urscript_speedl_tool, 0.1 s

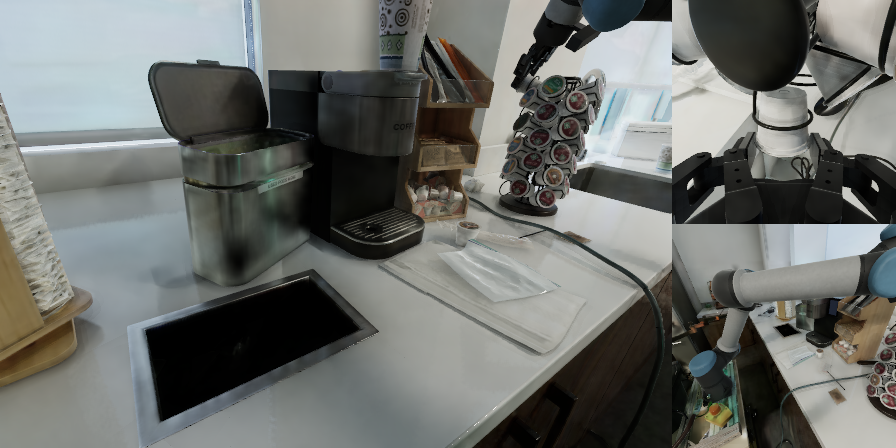R 484 -13 921, 1 79 61, -77 40 -50, 46. Camera 320, 2 41 91, 100 -4 0

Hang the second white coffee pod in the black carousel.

speedl(in_tool([0.009, 0.000, -0.007, 0.00, 0.00, 0.00]), a=5)
rq_move(236)
